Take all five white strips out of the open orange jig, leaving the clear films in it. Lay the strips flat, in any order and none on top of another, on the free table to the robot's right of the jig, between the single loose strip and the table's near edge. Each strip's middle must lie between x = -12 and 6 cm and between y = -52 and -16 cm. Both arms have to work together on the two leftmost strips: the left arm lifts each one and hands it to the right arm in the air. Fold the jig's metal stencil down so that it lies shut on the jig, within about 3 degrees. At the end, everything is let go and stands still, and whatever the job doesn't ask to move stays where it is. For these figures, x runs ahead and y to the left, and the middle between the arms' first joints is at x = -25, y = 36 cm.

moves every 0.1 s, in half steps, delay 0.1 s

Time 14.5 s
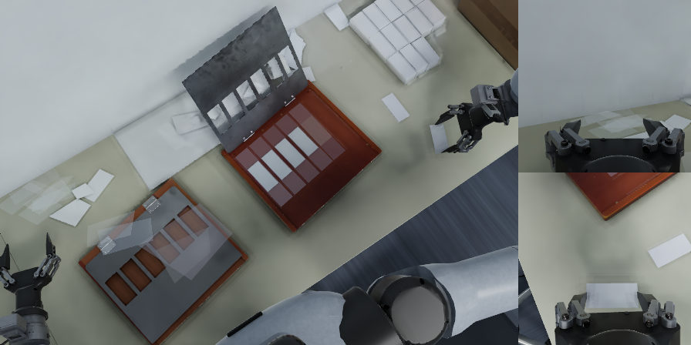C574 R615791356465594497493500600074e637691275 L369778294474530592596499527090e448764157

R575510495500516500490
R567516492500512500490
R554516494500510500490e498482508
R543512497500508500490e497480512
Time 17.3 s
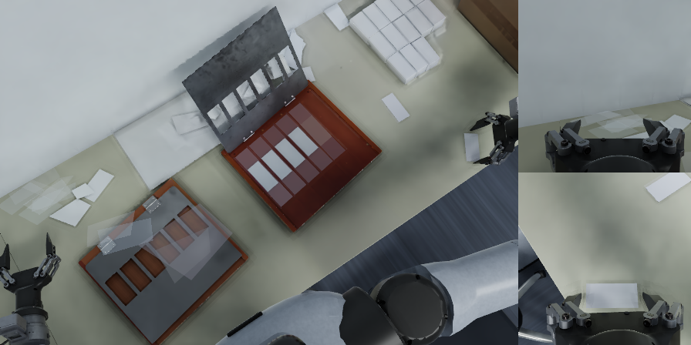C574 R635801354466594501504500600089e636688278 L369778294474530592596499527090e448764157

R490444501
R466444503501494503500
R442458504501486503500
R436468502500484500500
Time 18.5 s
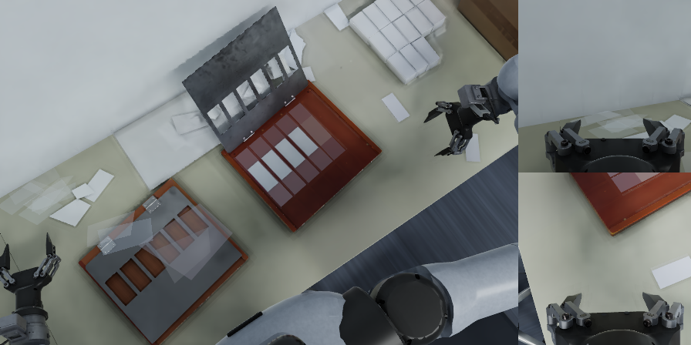C574 R601788355466594492478500597089e636687278 L369778294474530592596499527090e448764157

R426500501500486500500
R426498501500486500500
R427498502500484500500
R427498502502484501500
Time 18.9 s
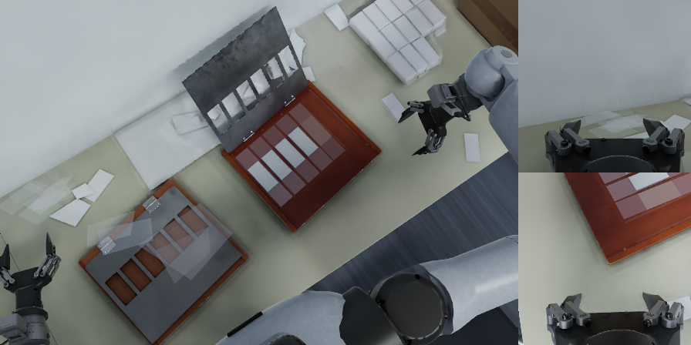C574 R586789355468594488467501595089e634687284 L369778294474530592596499527090e448764157

R427500502500484500500
R427500502500484500500
R427498502500484500500
R428500500500486500500
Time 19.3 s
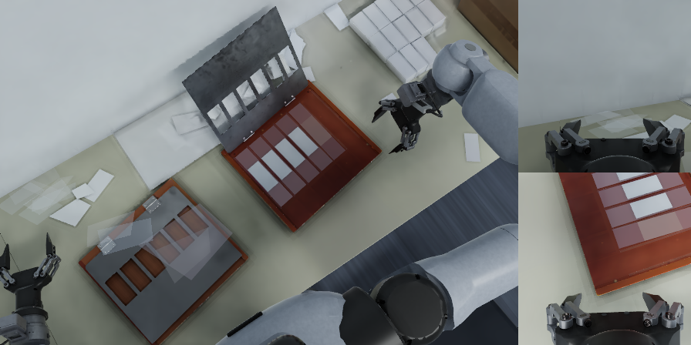C574 R571788355469594485457501590089e630688292 L369778294474530592596499527090e448764157

R428500500500486500500
R428500500500484500500
R428500500500484500500
R428500500500486500500
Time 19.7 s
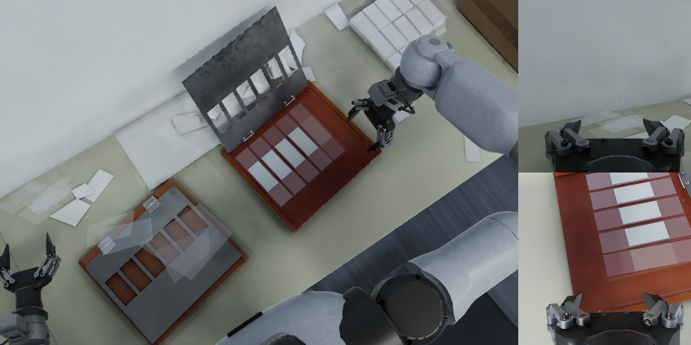C574 R556788356471594482447500585089e625688301 L369778294474530592596499527090e448764157

R428500500500486500500
R430506501500484500500
R433512500500484500500
R443516499500488500500
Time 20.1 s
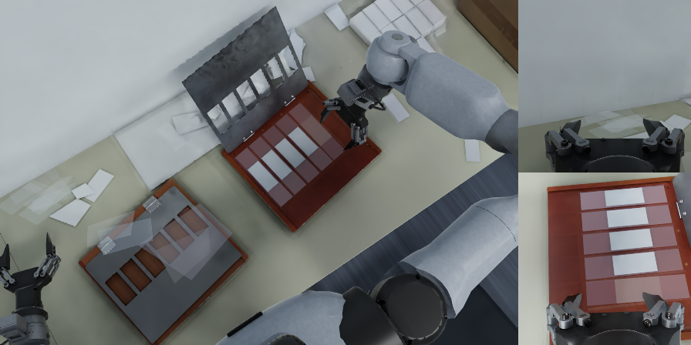C574 R541789356473594479438500579089e618688310 L369778294474530592596499527090e448764157

R463512500498492499500
R473514498
R475518499500498500500
R478518499e476490521
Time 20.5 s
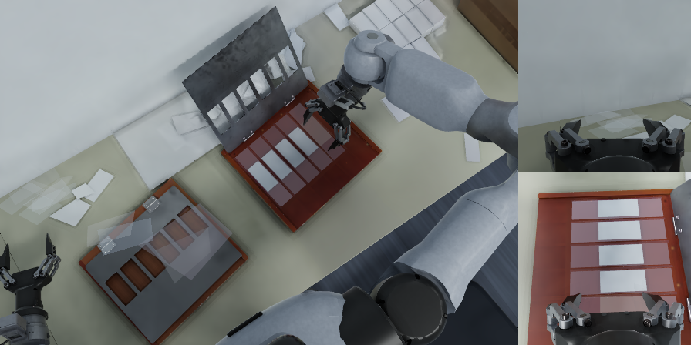C574 R533792356473594477435500576089e612688316 L369778294474530592596499527090e448764157

R484514500499498497500e480488519
R487510502
R487508502
R493508500
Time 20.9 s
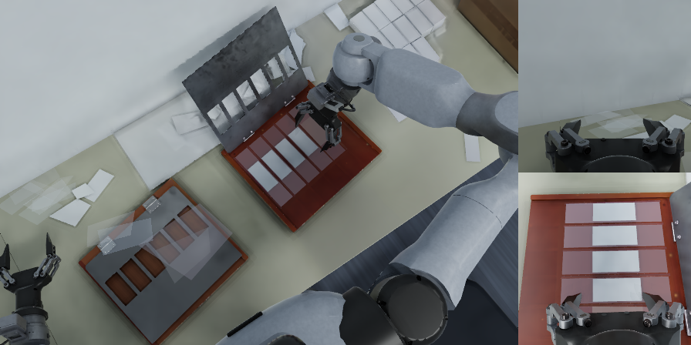C574 R529794356474594477434500575089e608687319 L369778294474530592596499527090e448764157

R493508500500498500500
R493508500
R491508499
R494506499
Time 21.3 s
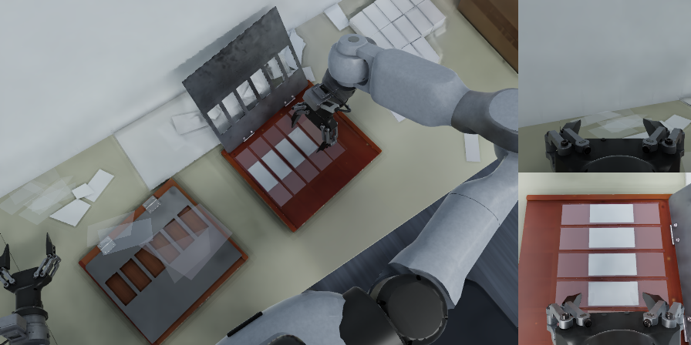C574 R527795356474594477433500574089e607687320 L369778294474530592596499527090e448764157

hold
hold
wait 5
R502510501
R503520502
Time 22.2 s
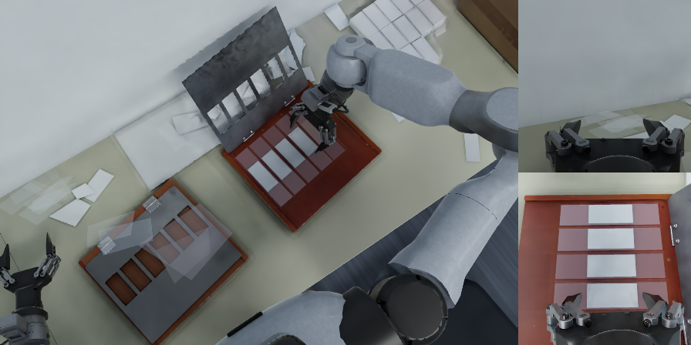C574 R527797357474594477434500575089e606688321 L369778294474530592596499527090e448764157

R503516499500500500474
R502506501500500500474
R502504501500500500480
R504504500500498500489
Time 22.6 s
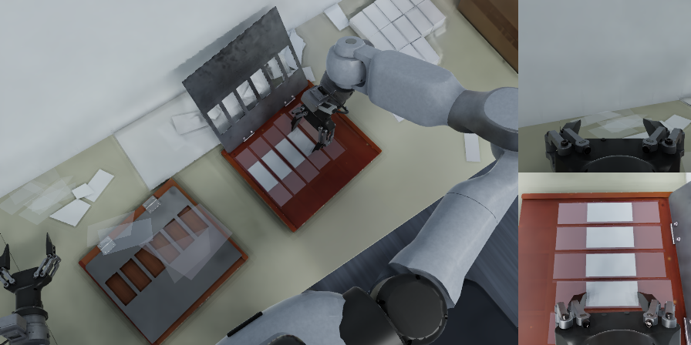C574 R527797356474594477434500575074e606688321 L369778294474530592596499527090e448764157

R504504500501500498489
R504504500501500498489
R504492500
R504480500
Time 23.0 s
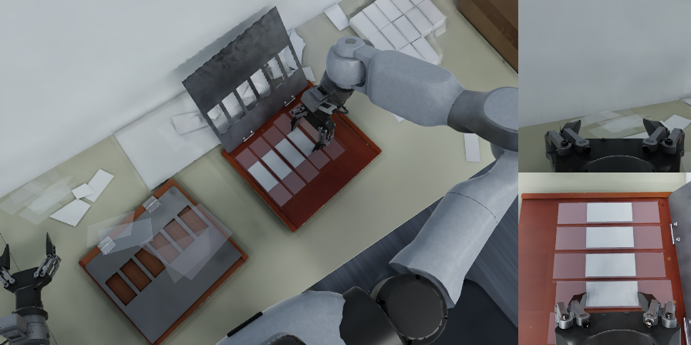C574 R527797356474594477433500575074e607688320 L369778294474530592596499527090e448764157

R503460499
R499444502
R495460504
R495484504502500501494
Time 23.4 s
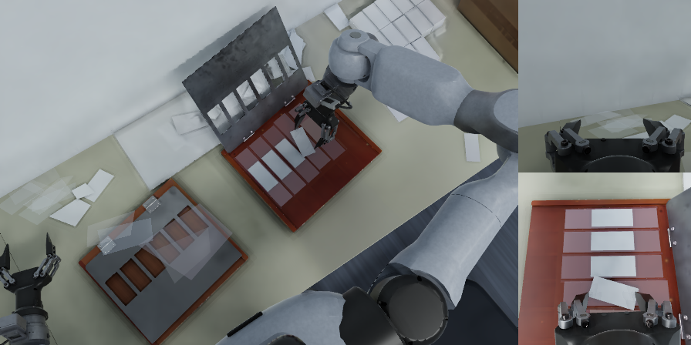C574 R528789357474594477433500575064e608686319 L369778294474530592596499527090e448764157

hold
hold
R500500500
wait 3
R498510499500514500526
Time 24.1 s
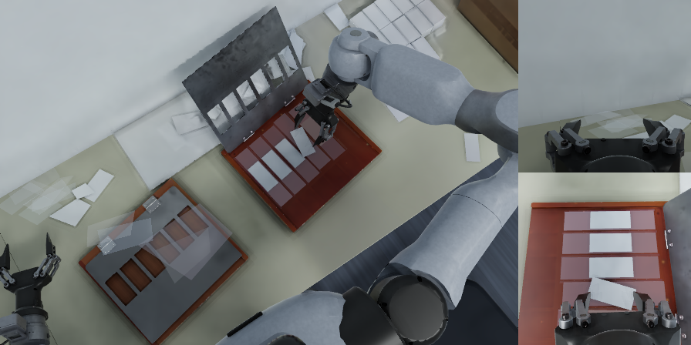C574 R528789357475594477433500575063e609686318 L369778294474530592596499527090e448764157

R498518499500526500526
R501520494498524499519
R501516494498518499505
R499514495499514502500
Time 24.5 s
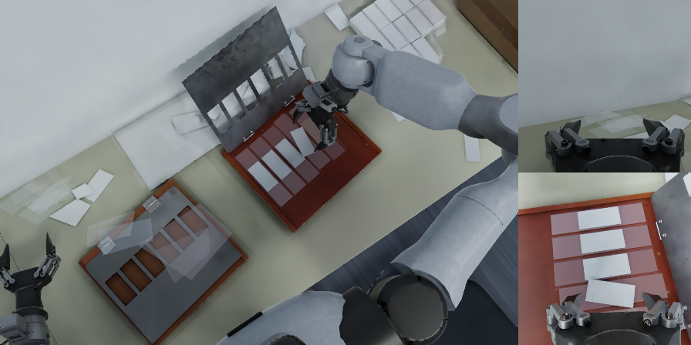C574 R527793357471594482447500585089e610687317 L369778294474530592596499527090e448764157

R500514496499514502500
R500514496498514499500
R500512496500514500500
R499508497500510500500
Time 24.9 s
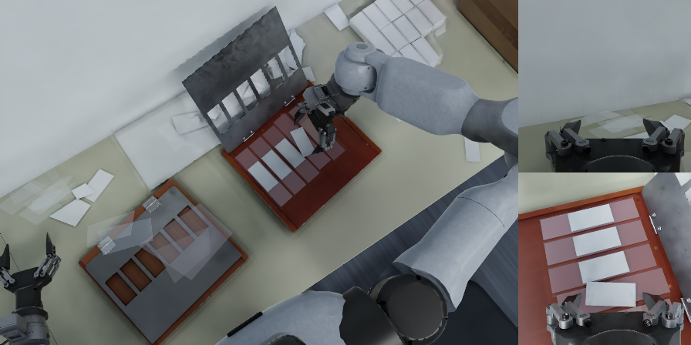C574 R527795357469594485457500590089e612688316 L369778294474530592596499527090e448764157

R502504497
R499502497
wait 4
R498506499
R498510499
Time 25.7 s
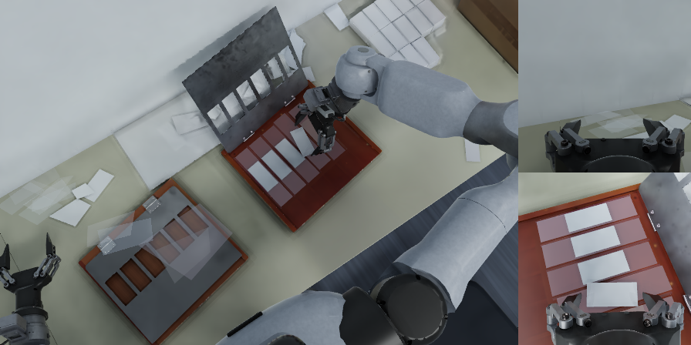C574 R527796356469594485458500591089e612688316 L369778294474530592596499527090e448764157

R500512500
R500512500
R500508500
hold
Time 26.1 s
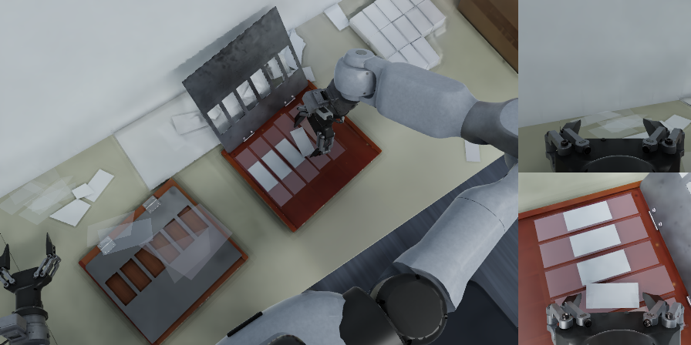C574 R527798356469594485458500591089e612688316 L369778294474530592596499527090e448764157

hold
R502500501500500500474
R502500501500500500474
R501502503500500500480
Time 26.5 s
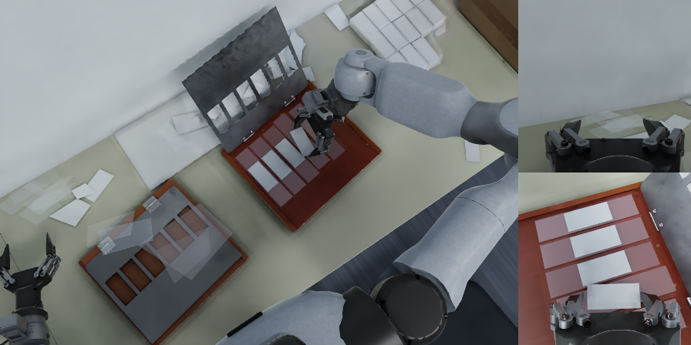C574 R526797356468594485458500591074e611688316 L369778294474530592596499527090e448764157

R503506502501500498489
R504506500501500498489
R504506500501500498489
R506506501
R506506501
R504506500
R504506500
R506506501
R506506501
R504506500
R504506500
R506506501
R506506501
R504506500
R504506500
R506506501
R506498501
R508492502
R506482501
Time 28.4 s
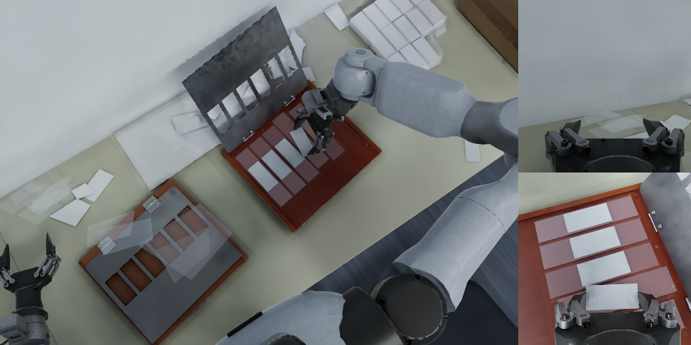C574 R527797356469594485458500591074e612688316 L369778294474530592596499527090e448764157

R502472501
R498462503
R498458503
R498472503
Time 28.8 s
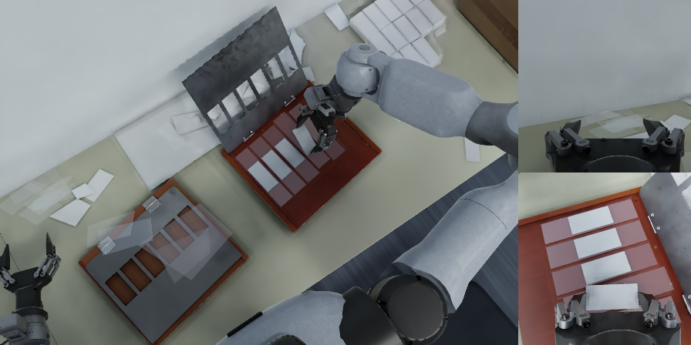C574 R527791356469594485458501591074e613687315 L369778294474530592596499527090e448764157

R498488503
R499496502
R499496502
R499496502
hold
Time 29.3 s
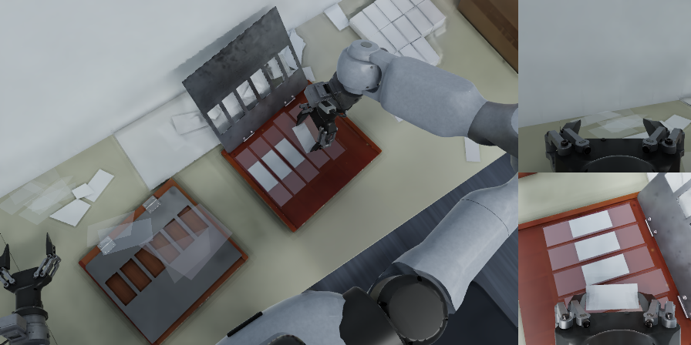C574 R527790356469594485458500591074e615687313 L369778294474530592596499527090e448764157

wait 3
R528500500500504500490
R557502501500508500490
R572504500500512500490
R572504495500512500490
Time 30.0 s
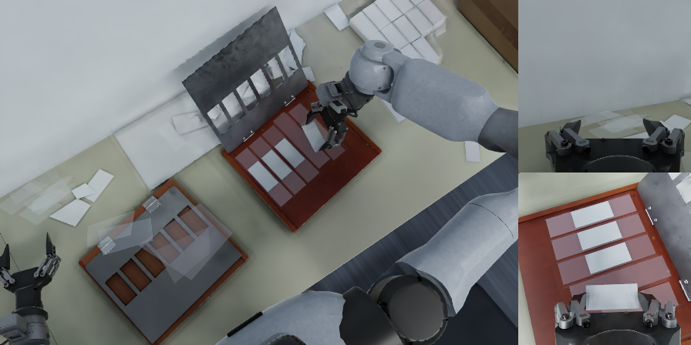C574 R536790356468594487463500593074e619687308 L369778294474530592596499527090e448764157

R572502495500510500490
R571502497499510502490
R571504497499510502490
R573504498498510499490
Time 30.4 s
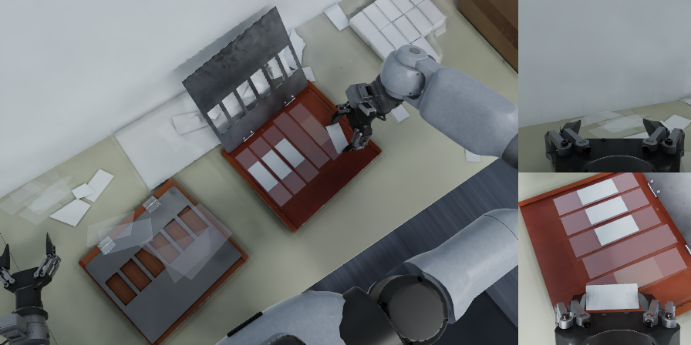C574 R551790356466594490469500595074e627688298 L369778294474530592596499527090e448764157

R573504498498512499490
R571502502500512500490
R573502501500512500490
R572502500500510500490 Le491494492
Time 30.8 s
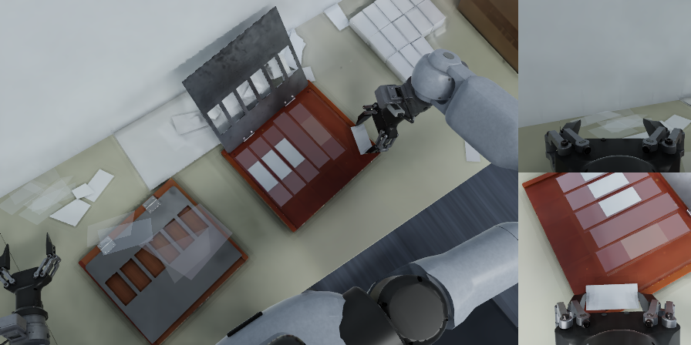C574 R566790355466594491477501597074e631688289 L369778294474530592596499527090e448764157

R573502501500510500490 Le491494492
R573504501500512500490
R574504499501512498490
R574504499501512498490
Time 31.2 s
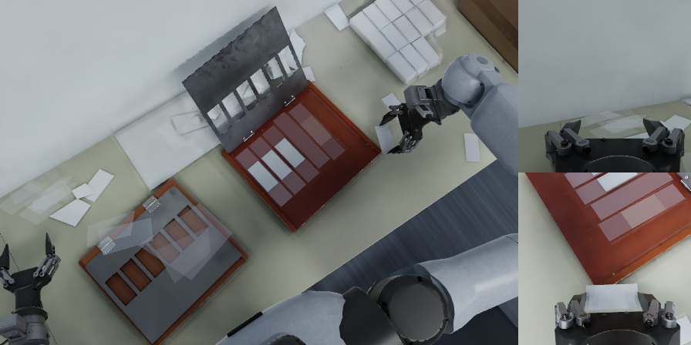C574 R581791355466594495485500599074e635689281 L369778294474530592596499527090e447764156

R573502501500512500490
R574502499500512500490 L519500507497504501500
R574502499500512500490 L537502512497508501500
R574504499498512499490 L547500515496512502500
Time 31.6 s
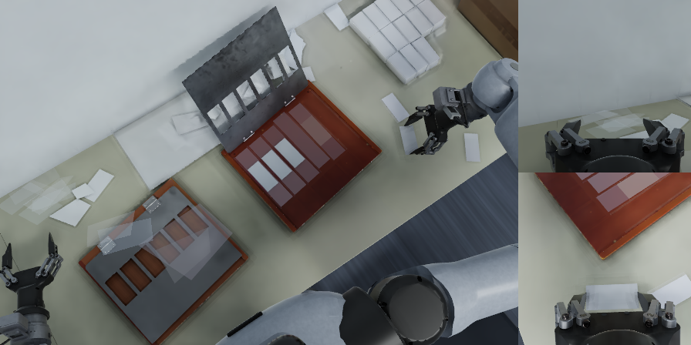C574 R595791355465594498492500600074e637689275 L372778295477531592597499525090e446763155

R576504500498512499490 L557502517495514501500
R577504498500512500490 L567502520494516503500
R575506497500512500490 L573504521494518503500e478486485
R569520496498508499490e499488502 L571502520492518502500e475486488
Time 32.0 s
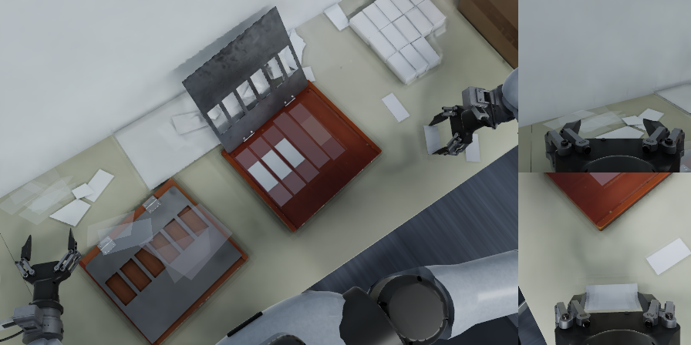C574 R610791355465594500500500600074e637689273 L385779299486534593599502514090e445762154

R566534497498506499490e496488514 L571502520492518502500
R563538495 L568500523495516501500
R542526494 L542498515497510501500
R520516498 L534496513497508501500
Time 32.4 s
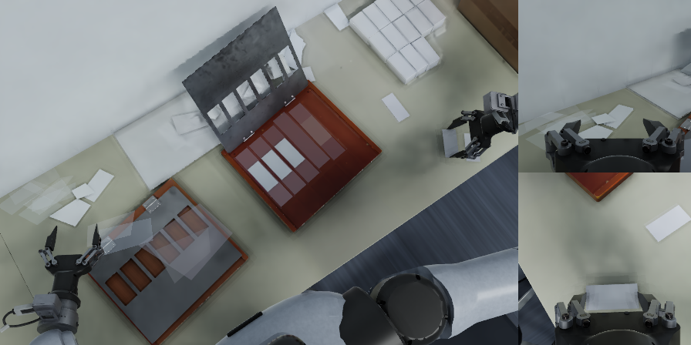C574 R621797355466594501503500600074e637688274 L397780302496538592600503504090e441760152

R507512500 L532498512496508502500
R505512499 L534496513499510502500e476490498
R504510500 L527498509499508502500e475488495
R503508499 L521498508497506501500
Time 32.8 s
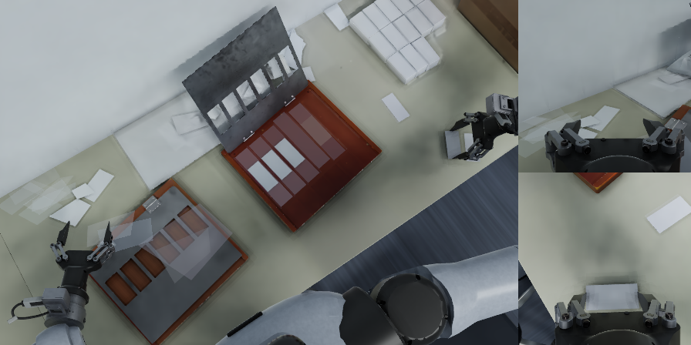C574 R622799355466594501503500600074e637688275 L403780304500540592600504498090e439759152

R503506499 L518498508
R503506499 L514496508499504502500
R503504499 L513498505
R503504499 L511496504
